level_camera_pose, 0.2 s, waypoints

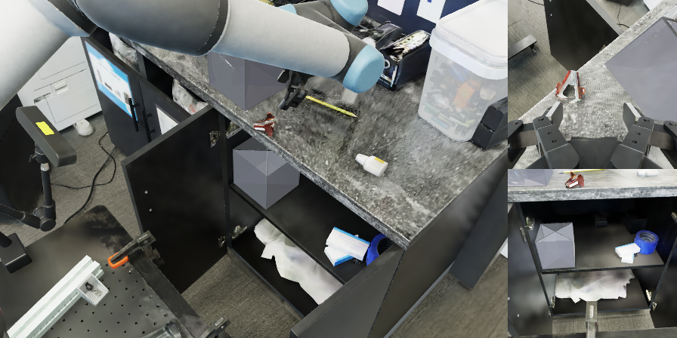R 69 697 884, -37 90 23, 0 -25 97, 70. Camera 1179, 0 74 68, 100 0 0
R517674471463590523500475597070

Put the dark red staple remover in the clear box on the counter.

R517680466447583519512486598070
